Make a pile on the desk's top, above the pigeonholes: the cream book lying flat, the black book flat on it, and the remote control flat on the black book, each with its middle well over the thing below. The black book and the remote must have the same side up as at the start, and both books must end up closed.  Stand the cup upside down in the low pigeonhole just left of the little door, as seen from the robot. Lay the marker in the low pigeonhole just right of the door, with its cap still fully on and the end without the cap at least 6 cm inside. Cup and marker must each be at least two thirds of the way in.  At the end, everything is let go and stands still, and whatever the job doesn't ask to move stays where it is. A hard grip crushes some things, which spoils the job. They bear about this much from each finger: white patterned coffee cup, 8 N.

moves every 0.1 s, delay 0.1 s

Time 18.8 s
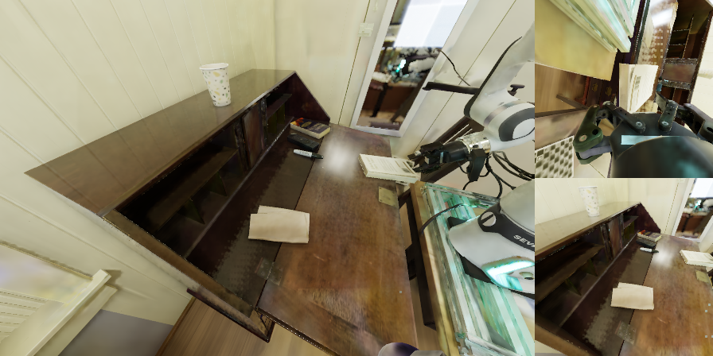C543 R636623384414550508450413499088e646483356

R487513499
R490510499
R490510497
R492509496
R492509496
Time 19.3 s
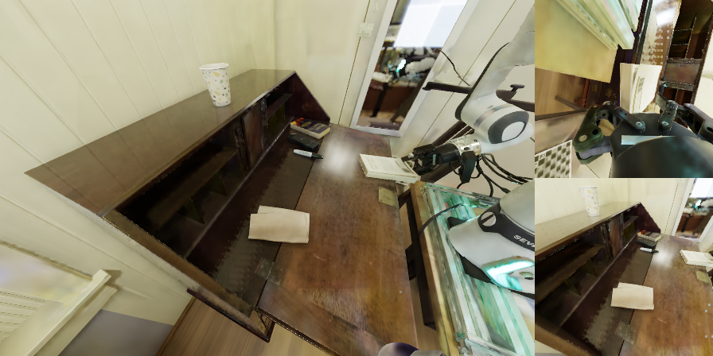C543 R633626385414550508449414500088e645484357

R491509496
R490509495
R491509495
R493508495
R496506495
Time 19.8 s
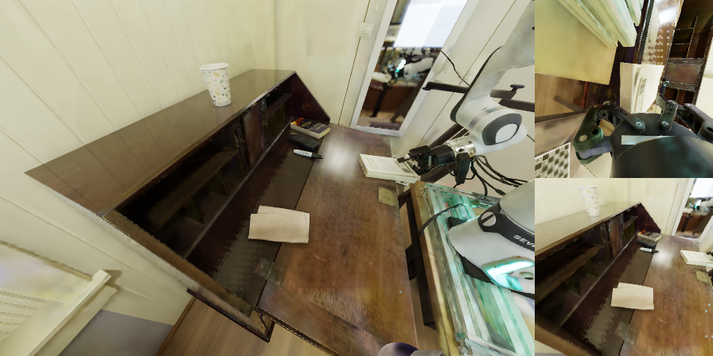C543 R630628385414550508449414500088e644485358

R498505495
R499504495
R499504495
R499504495
R499503495
R499501496
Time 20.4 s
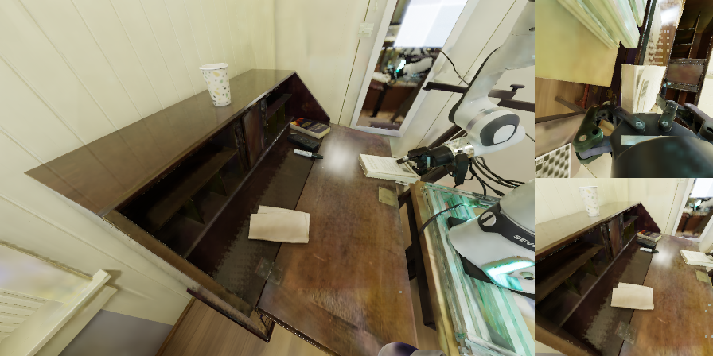C543 R630629384415552508448414500088e644485358

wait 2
R501498501
R501497501
R501497501
R501497501
R501497501
R501498501
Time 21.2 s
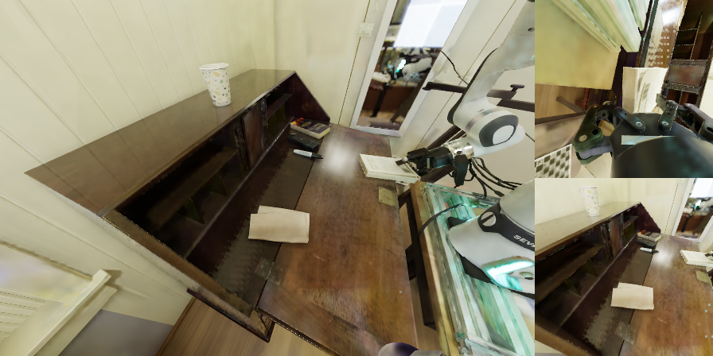C543 R630629384415552507447415499088e643485358

R500498500
hold
hold
hold
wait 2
R501491499500500503460
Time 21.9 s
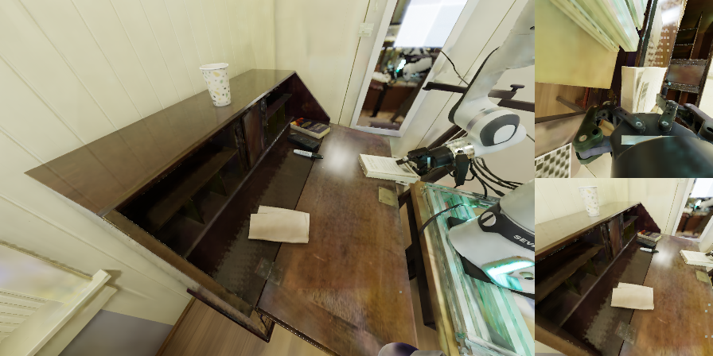C543 R630629384415552508448415499087e643484357

R502483499500500505460
R503474498500499508460
R504468497499499510460
R504464497499499511460
R504462497498499511460
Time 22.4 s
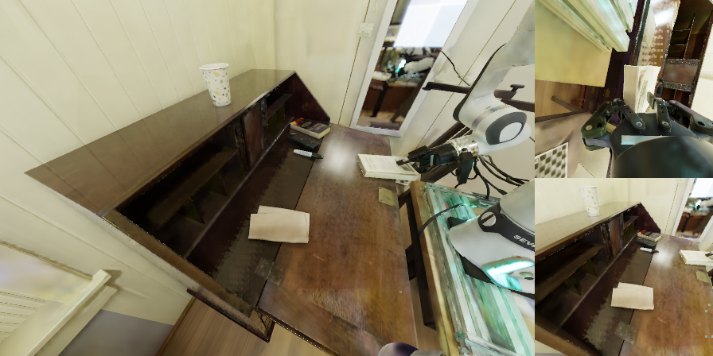C543 R630623384412547508453412499045e644482356

R504462498498499511460
R505465497498498510460
R505467497498498509465
R505467497498498508468
R499458501498498505471
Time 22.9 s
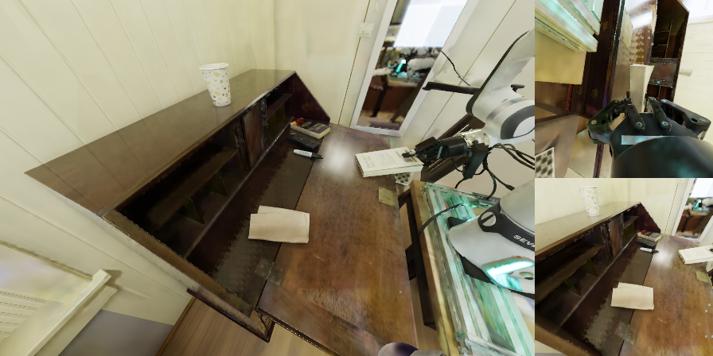C543 R630609384407535509464407499026e647477350

R493448504498498504474
R482436508498499503475
R470425510499500503476
R455424512499501505476
R446429513499503505490
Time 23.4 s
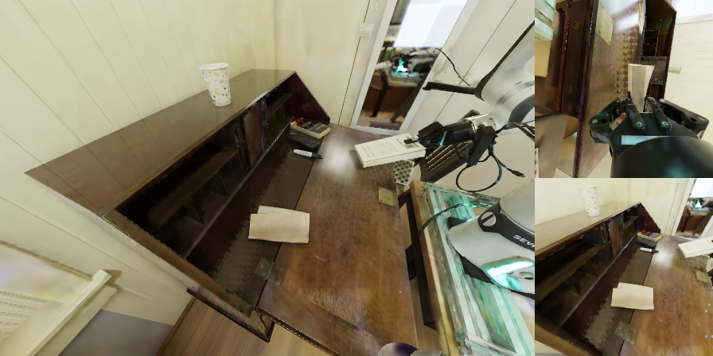C543 R622590389406532508468405499025e644468338

R446443512499504505490
R449454513499506506490
R453463512500506506490
R467473510499505505490
R468474511499505504490
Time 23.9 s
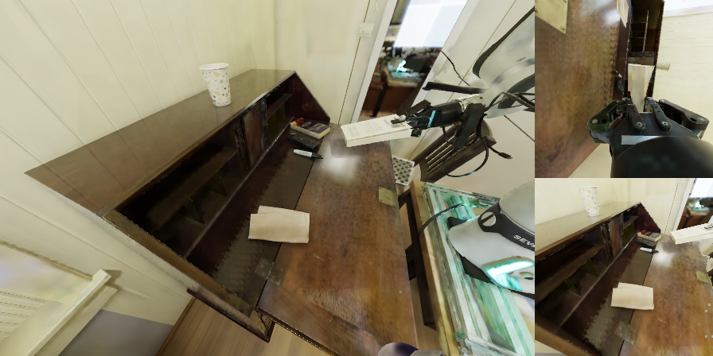C543 R604577393405527513473404500025e640460324

R467472514499506505490
R462468517500506505490
R469472514500504504490
R467471514500504504490
R466469515500505505490
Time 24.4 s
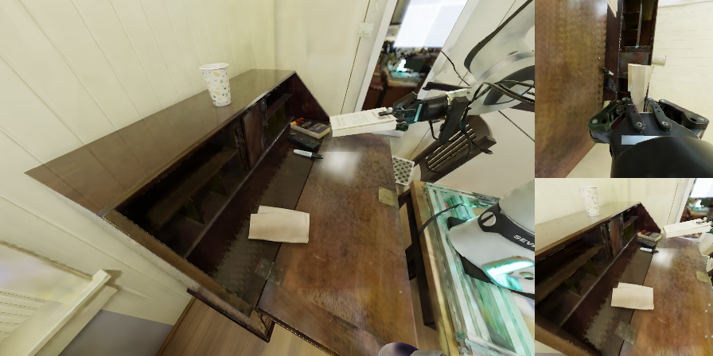C543 R593571396404524517476403501025e639458318

R462467517500506506490
R469472514500504505490
R468471514500504505490
R467470515500504505490
R462467518500505505490
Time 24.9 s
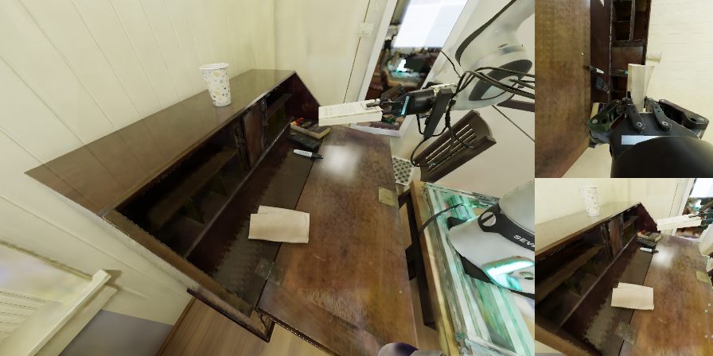C543 R580563401404519523481402502025e637457313

R468471514500504505490
R466470514500504505490
R466468515500504505490
R462466518500505506490
R468470515500504505490
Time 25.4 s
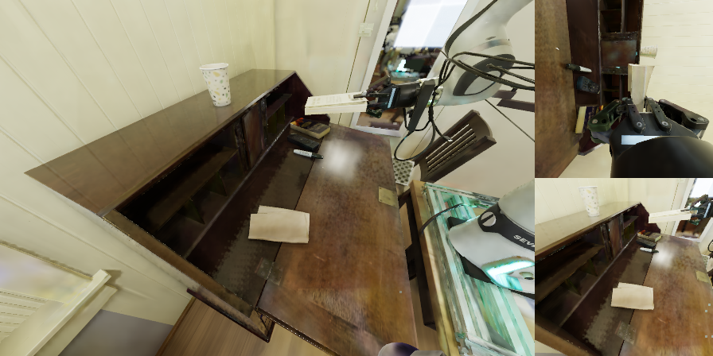C543 R567556405405514528486401502025e635456309

R466469517500504505490
R464469519501504505490
R459466523501504505490
R465470520501503505490
R462472521501502504490
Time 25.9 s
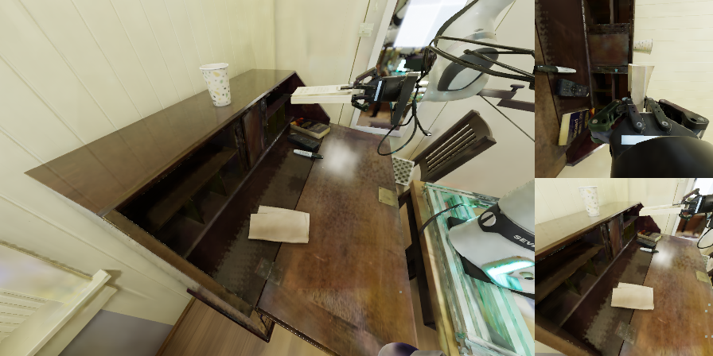C543 R556550408406511532489401502025e634456307

R460474523501503505490
R455474526500503505490
R461479524500502504490
R458484525500501503490
R455489528500501503490
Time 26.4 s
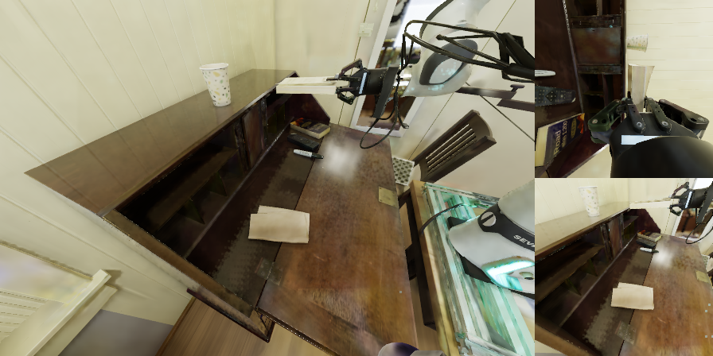C543 R544544411407508535492400502025e631456308

R450490531500501503490
R457492528501501503490
R454496529
R453498530
R448500533
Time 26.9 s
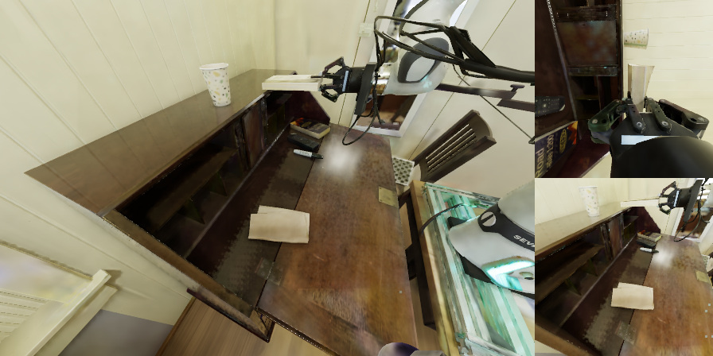C543 R530544417407507536494400503025e625458314

R455499529
R453500530
R452501531
R448501532
R455500528
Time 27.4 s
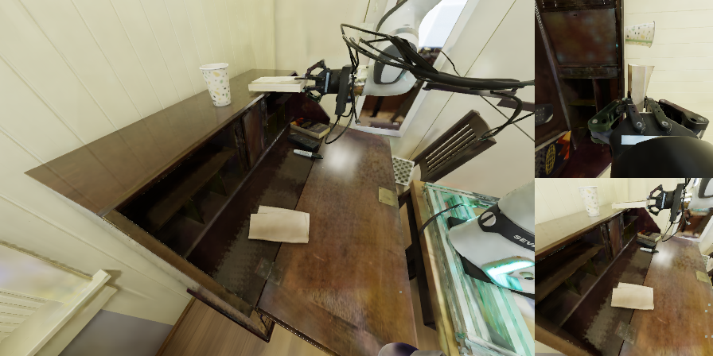C543 R518546422407507536494400503025e619461321

R456501527
R461500526
R464499526
R466498524502500502490
R473497521502500502490
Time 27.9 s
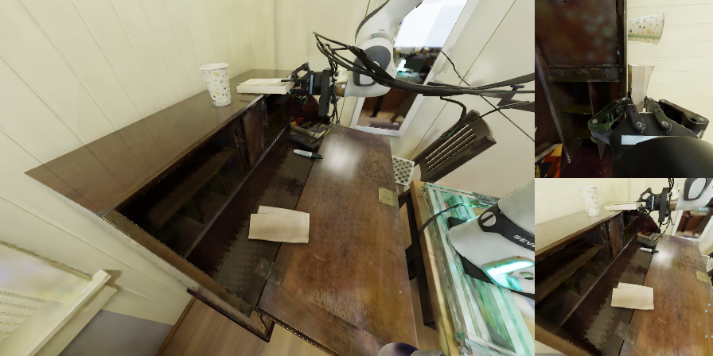C543 R506548427407507536493400503025e612465327

R477499518502501503490
R481502517501501503490
R482503515
R484503514
R486506513
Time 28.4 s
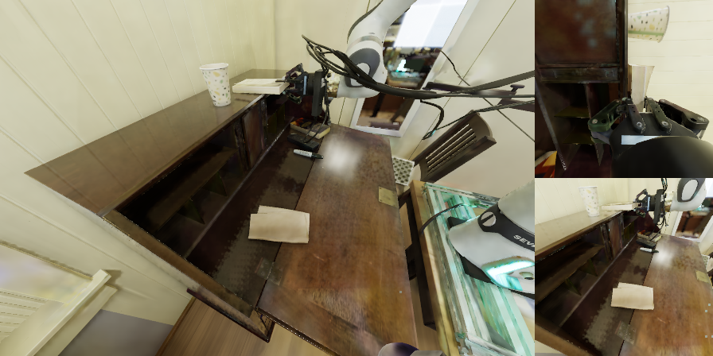C543 R503548429407506536494400503025e610467329

R487509511
R488511511
R489512510
R490511510
R490511509
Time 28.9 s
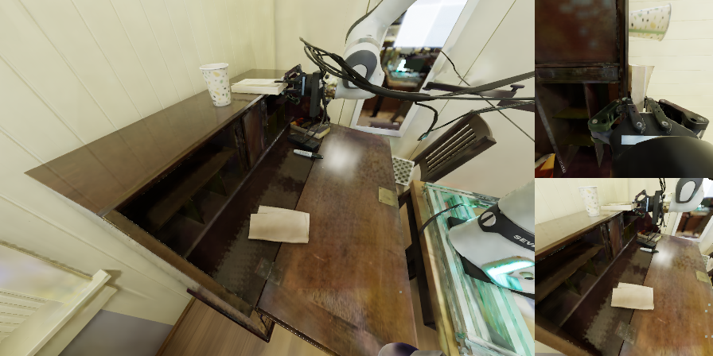C543 R502549429407505536495400502025e609468331

R491510509
R491510509
R491510509
R492510508
R494508506
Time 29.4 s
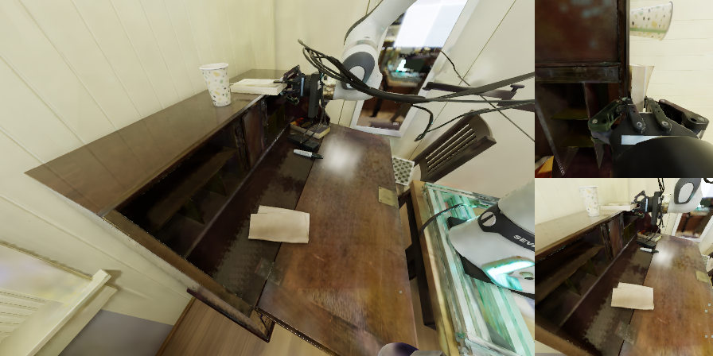C543 R501549431407504536496400502025e608469332

R497508504
R500507502
R501507500
R502507499
R503507499
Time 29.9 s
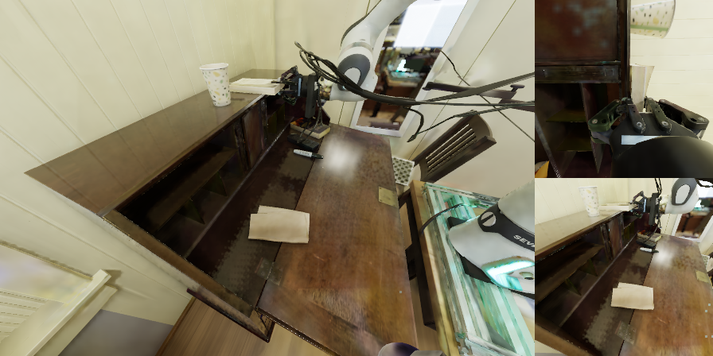C543 R499550432407503536497400501025e607470333

R503507499
R503507499
R503507499
R503507499
R503507499
R503507499
R503507499500500498540
R503507499500500498540
R516507494500500498540
R530502488500500499540
R544499484498501499540
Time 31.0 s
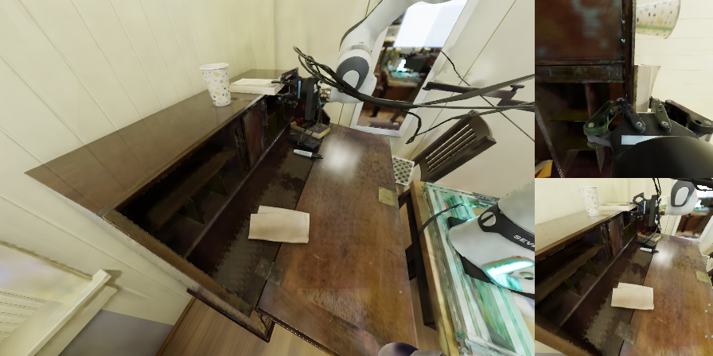C543 R500553432407505536495400502053e607470334

R555497480497501499535
R561494476496500499525
R554497483489501497516
R543500491483502495506
R531503499477504494500
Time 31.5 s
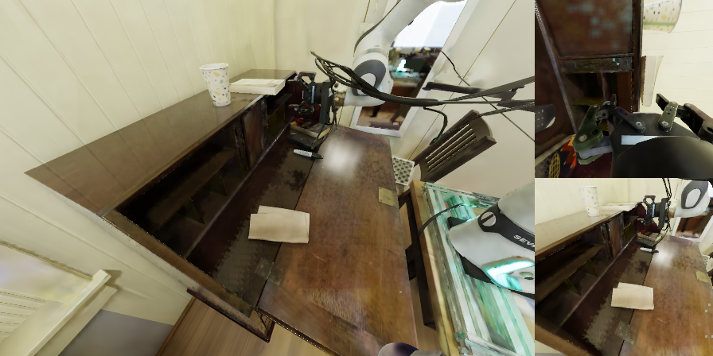C543 R516559431409512540491401511088e611468332

R523505505475505493500
R519506510474505493500
R516507515474506493500
R515509518474506492500
R514513520474507492500
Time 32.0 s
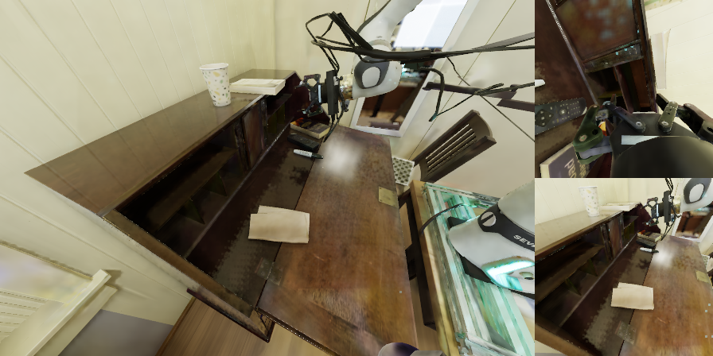C543 R523567436415536538483412545088e612468332

R513516522474507492500
R513517523473507492500
R514518524473507492500
R515517526474508491500
R516517527474509491500
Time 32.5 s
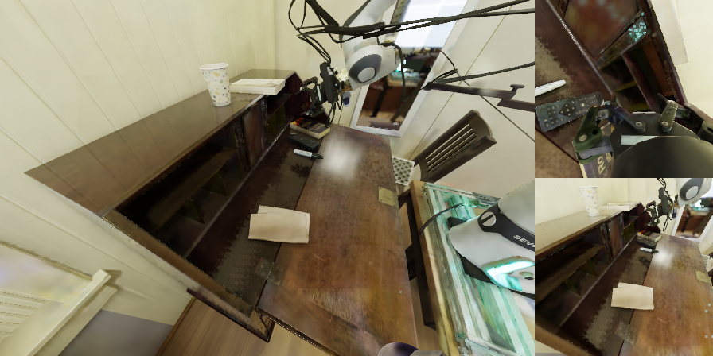C543 R527577443423557529478434572088e609472338

R515517527474509491500
R515517527474509491500
R514517526474509491500
R513516524473509492500
R513516524473508491500
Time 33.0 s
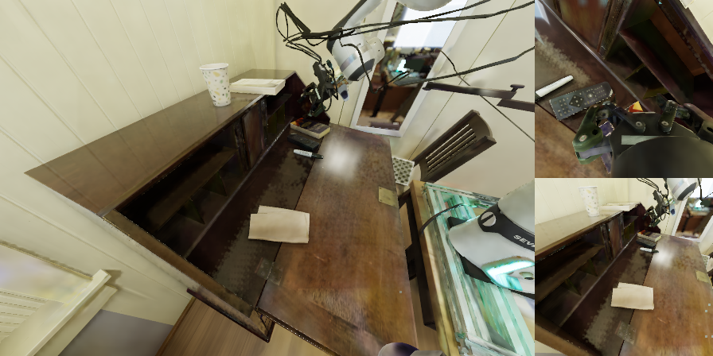C543 R532586451432571517479459589088e606479345

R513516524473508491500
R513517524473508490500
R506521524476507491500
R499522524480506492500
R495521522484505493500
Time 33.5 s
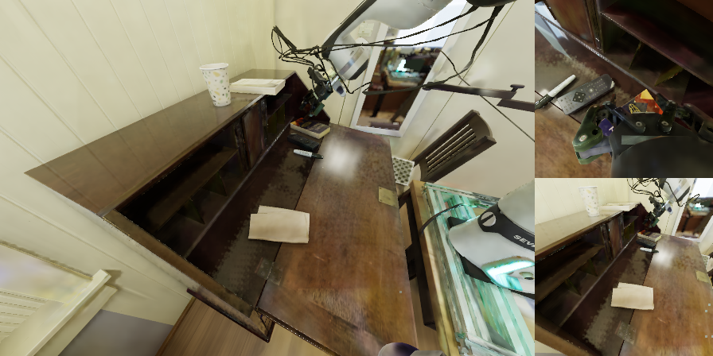C543 R535595458439579499485489598088e602491354

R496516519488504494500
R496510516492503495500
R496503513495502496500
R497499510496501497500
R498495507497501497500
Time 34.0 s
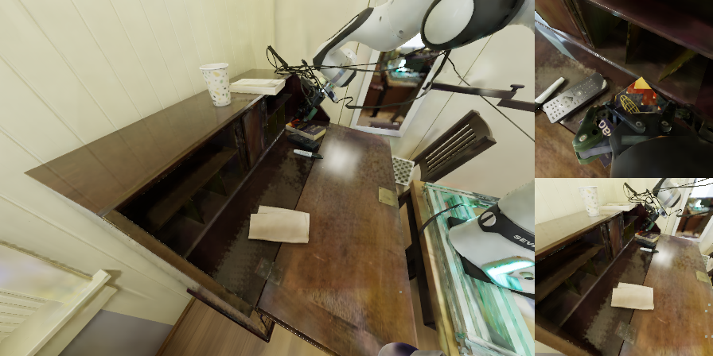C543 R531604463442581494487498599088e600503361

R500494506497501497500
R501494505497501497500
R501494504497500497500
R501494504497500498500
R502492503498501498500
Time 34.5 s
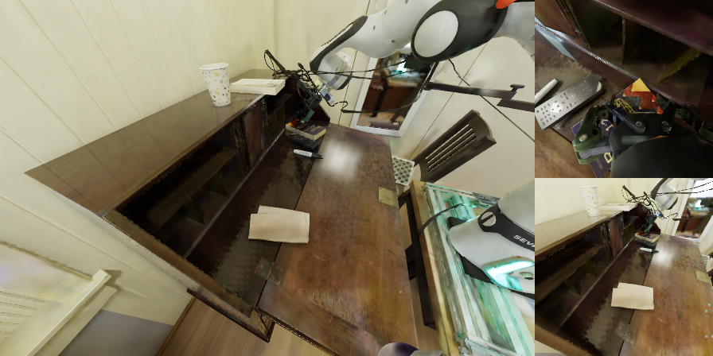C543 R528608465442581494487499599088e599507362

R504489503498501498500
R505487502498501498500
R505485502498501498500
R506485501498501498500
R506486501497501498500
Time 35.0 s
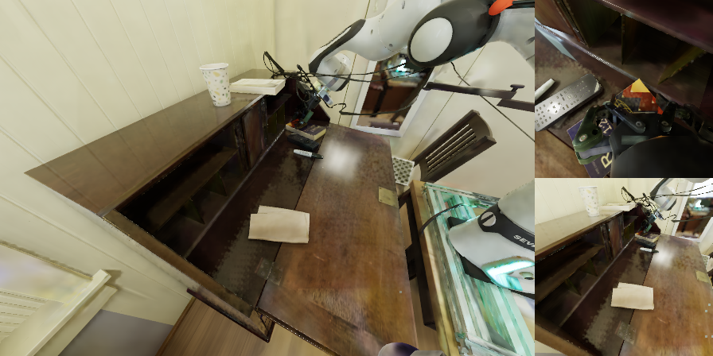C543 R528608465442581493487499599088e598509363

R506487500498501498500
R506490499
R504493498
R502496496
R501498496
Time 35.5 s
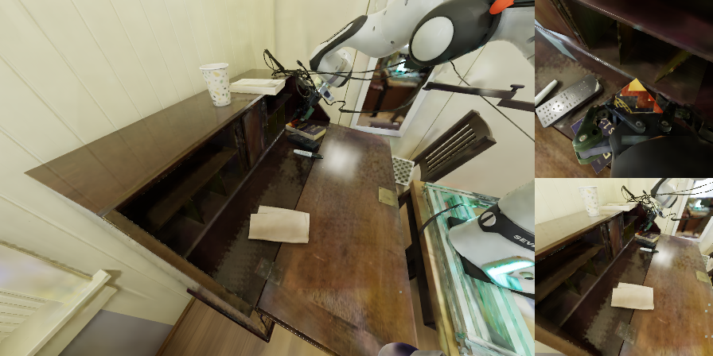C543 R529605466443582493488500599088e599508363

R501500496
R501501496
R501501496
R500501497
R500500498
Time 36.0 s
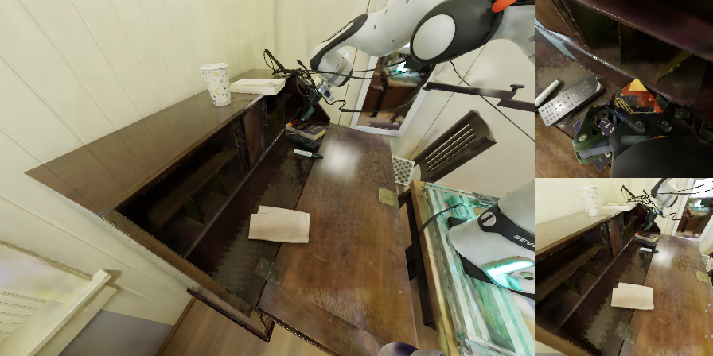C543 R530605465443582492488501599088e599508363

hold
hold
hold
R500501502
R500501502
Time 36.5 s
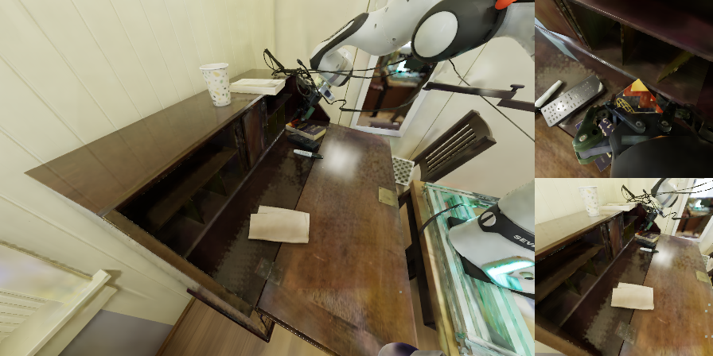C543 R529604465443582492488501599088e599507362

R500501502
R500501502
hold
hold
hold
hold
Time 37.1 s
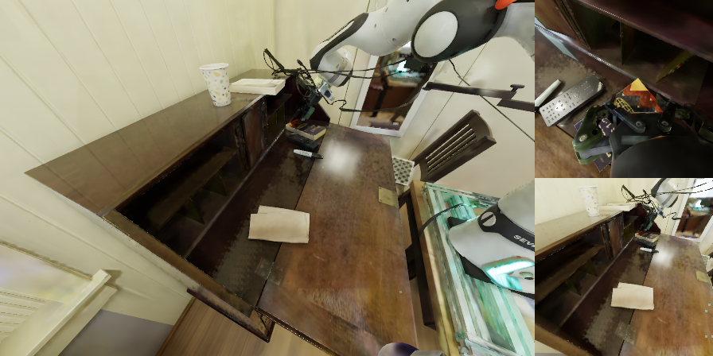C543 R530605465444582493488500599088e599507362

R492499496499500504500
R484496492499500507500
R477494488498500511500
R472491486498500513500
R478491489498500511500
R487492494499501508500
R486498502499501506500
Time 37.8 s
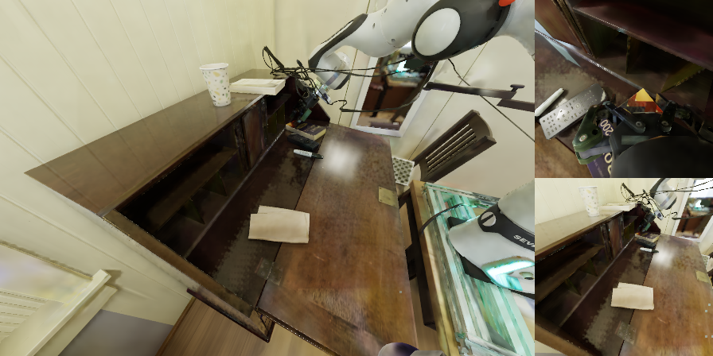C543 R523604461437577491486500599088e598507362

R481504508499501505500
R480513509499501505500
R480522512499502505500
R485529513499502504500
R488532512499502504500
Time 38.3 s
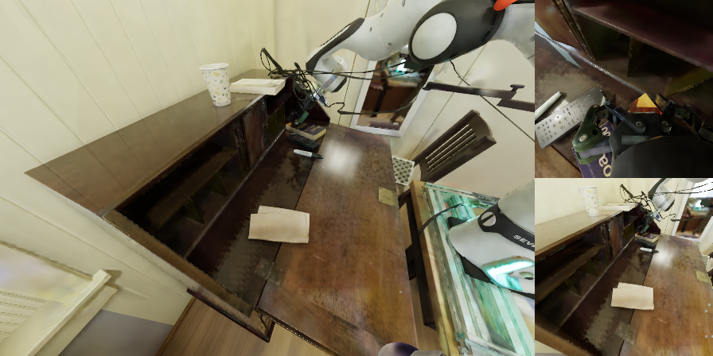C543 R519610461437577490485500599088e597510363

R490523512499502505500
R492513511499502505500
R500507509499502504500
R507504507499502504500
R516503503499502504500
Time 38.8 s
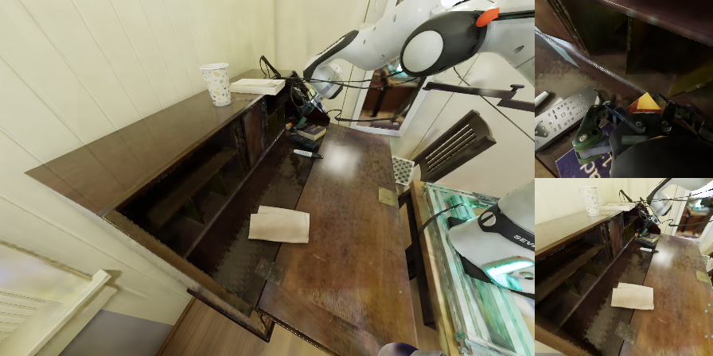C543 R519613462437577491486500599088e597513364

R524503498498502504500
R534502490498502504500
R541500483498502504500
R546499477498501503500
R547498473498501503500
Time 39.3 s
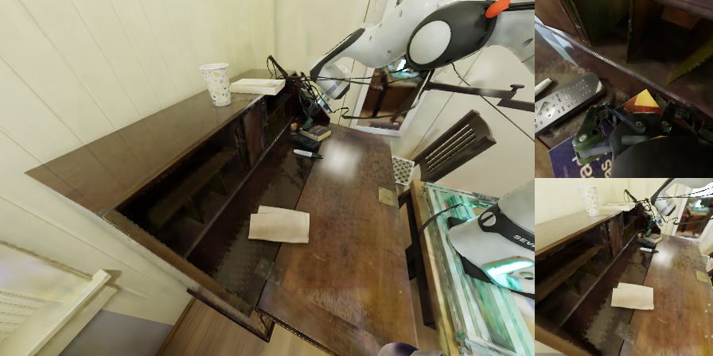C543 R531615460436576491486499599088e601508363

R538497475498501503500
R538497474498501503500
R538497474498501503500
R533498477498502503500
R536498477499502503500
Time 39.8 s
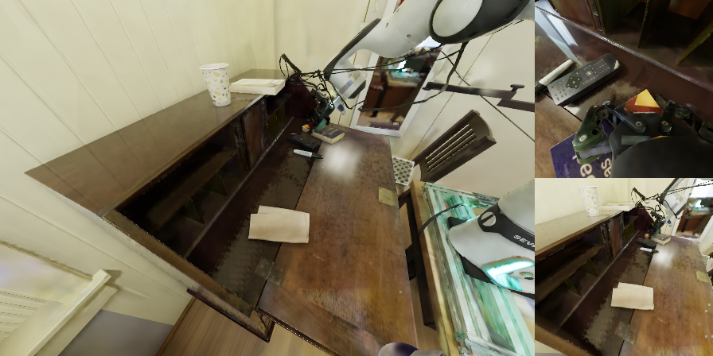C543 R545614453435576490486501599088e606498361

R539497477499502503500
R534497480500501503500
R537497479501501505500
R539498479501501507500
R534499481501501507500
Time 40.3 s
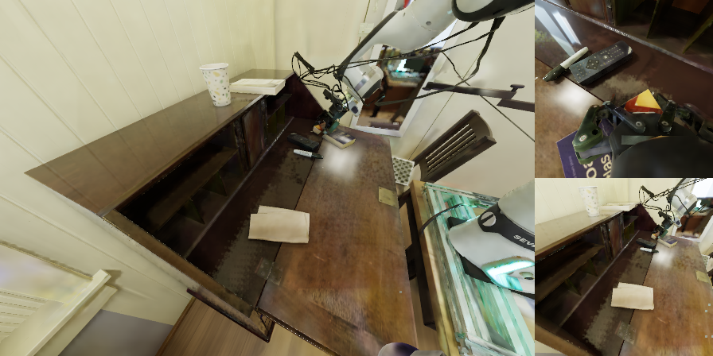C543 R557615447434575491486499599088e611492359

R535498481502501509500
R535496480503501512500
R528495483503501512500
R532495482502501510500
R533495482501501507500
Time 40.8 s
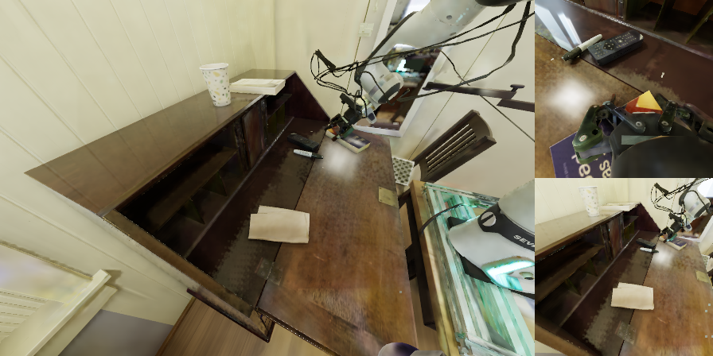C543 R572617440429570494486495599088e617488358

R527495485501501506500
R529496484500501505500
R532496484500501505500
R528496487500501504500
R532497486500501504500
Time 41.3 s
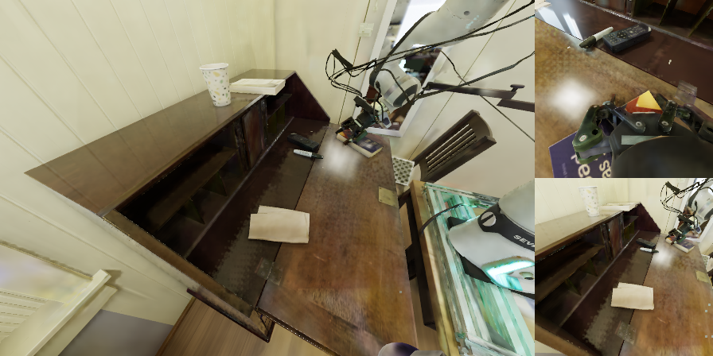C543 R584618433427568494486494599088e623485357

R535497485500501504500
R530496487500500503500
R533497486500500503500
R535497485
R530497487
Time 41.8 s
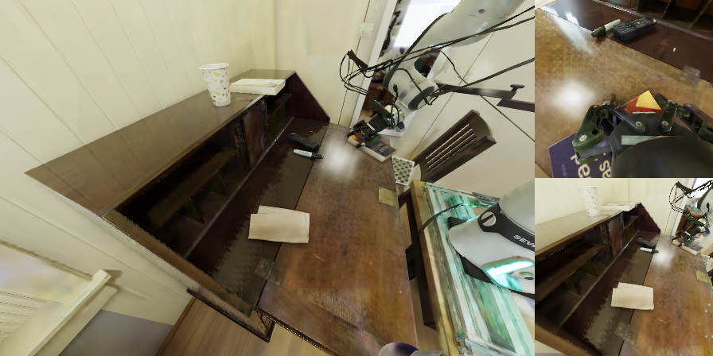C543 R598620427426568495488494599088e627483357

R532497486
R533497487
R530497488
R527496490
R517495495
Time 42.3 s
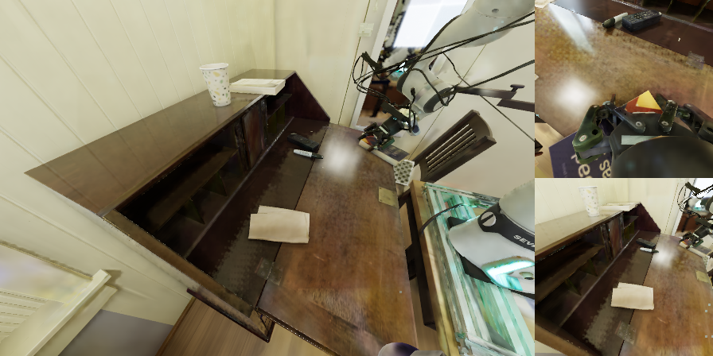C543 R610621422426567495488494599088e631482356

R508494498
R495492501
R486490502
R483478502
R482466503
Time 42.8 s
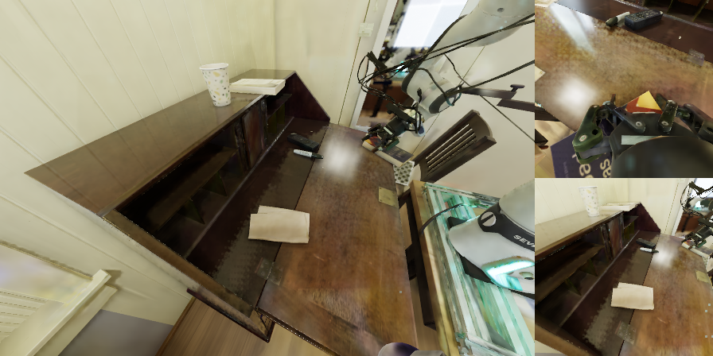C543 R609620421426567495487493599088e632480354

R487449503501500501500
R493435502503500500500
R507446496510500499500
R520463489516500497500
R530482484521499495500
